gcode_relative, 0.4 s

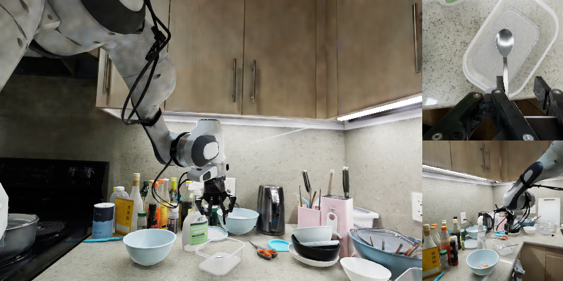R 682 -41 164, 29 -2 -96, 38 -92 13, 40. Camera -26 -294 378, 92 38 8, 37 -93 4

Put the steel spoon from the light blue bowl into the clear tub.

G91 G1 X0.7 Y0.0 Z-1.2 A0.0 B0.0 C0.0 S39.1
